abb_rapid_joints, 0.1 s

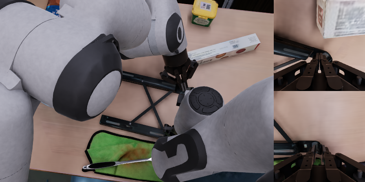R joints 34 6 -6 -169 6 174 -18, 284 -108 26, -1 0 -100, -9 -100 0, 13. L joints -21 37 -7 -110 -33 131 -71, 467 -95 28, -36 -36 -86, 45 -88 17, 1. Camera 60 -1 888, 39 6 -92, 15 -99 0
T_ROB_R: MoveAbsJ [34.2,5.7,-5.8,-168.9,6.4,174.3,-17.7], vmax, fine, tool0;
T_ROB_R: g_MoveTo 13.3;
T_ROB_L: MoveAbsJ [-21.5,37.0,-6.7,-109.7,-33.4,131.1,-71.0], vmax, fine, tool0;
T_ROB_L: g_MoveTo 1.3;

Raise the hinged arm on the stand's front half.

T_ROB_R: MoveAbsJ [33.8,6.1,-5.6,-168.6,6.6,174.3,-18.0], vmax, fine, tool0;
T_ROB_R: g_MoveTo 0.1;
T_ROB_L: MoveAbsJ [-21.0,33.3,-5.8,-110.4,-29.1,127.4,-65.5], vmax, fine, tool0;
T_ROB_L: g_MoveTo 13.5;
